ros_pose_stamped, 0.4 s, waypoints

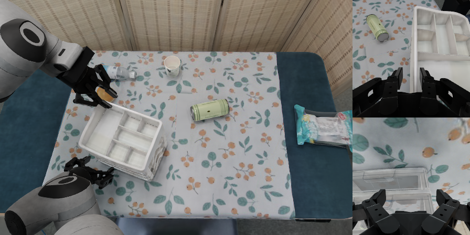R 381 248 81, 54 -22 -81, 42 90 4, 85. L 542 183 257, -23 -54 -81, -93 38 1, 30. Camera 220 -20 862, 39 0 -92, -2 -100 -1
right_pose: {position: {x: 0.3809, y: 0.2476, z: 0.0808}, orientation: {x: 0.213, y: 0.927, z: -0.048, w: 0.305}}
right_gripper: {position: 0.0850}
left_pose: {position: {x: 0.5422, y: 0.1834, z: 0.2573}, orientation: {x: 0.532, y: -0.788, z: 0.171, w: 0.259}}
left_gripper: {position: 0.0303}

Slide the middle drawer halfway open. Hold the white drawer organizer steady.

right_pose: {position: {x: 0.3880, y: 0.2466, z: 0.0725}, orientation: {x: 0.213, y: 0.927, z: -0.048, w: 0.305}}
right_gripper: {position: 0.0560}
left_pose: {position: {x: 0.5384, y: 0.1769, z: 0.2486}, orientation: {x: 0.528, y: -0.791, z: 0.172, w: 0.257}}
left_gripper: {position: 0.0003}
